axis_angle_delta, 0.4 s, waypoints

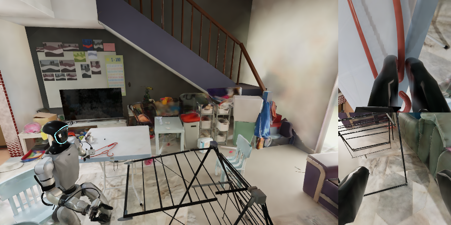R 389 -168 15, 95 10 -31, 7 -99 -10, 72. L -85 368 23, -5 68 -74, 43 -65 -62, 7. Camera 880 -881 907, -15 94 -31, 99 16 0

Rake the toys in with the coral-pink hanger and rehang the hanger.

right position: 0.0 0.0 0.0
left position: -2.7 -5.8 -0.3; rotation: -0.13 -0.06 -0.99 9.6; gripper: 0.0
